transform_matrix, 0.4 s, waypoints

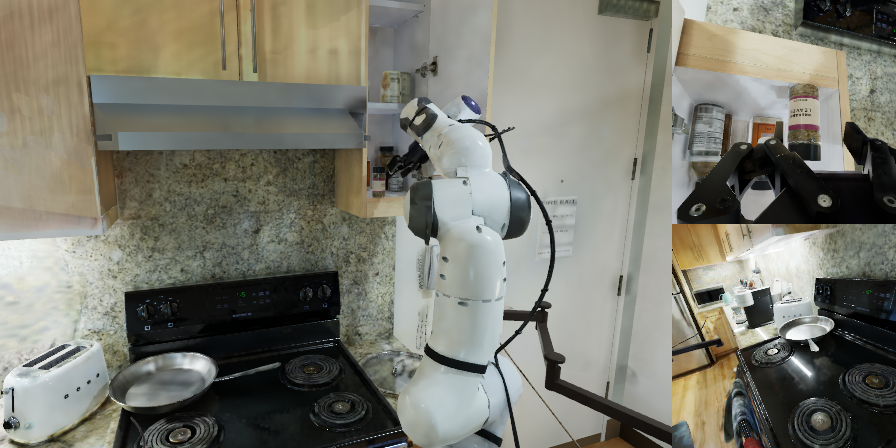R 587 -381 679, 82 0 -57, 0 100 0, 59. Camera -426 564 769, 81 -56 -18, -57 -82 0
matrix: -0.570 0.002 0.822 0.587 0.002 1.000 0.000 -0.381 -0.822 0.001 -0.570 0.679; gripper: 0.059

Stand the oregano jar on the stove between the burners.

matrix: -0.571 -0.002 0.821 0.668 -0.004 1.000 -0.001 -0.382 -0.821 -0.003 -0.571 0.653
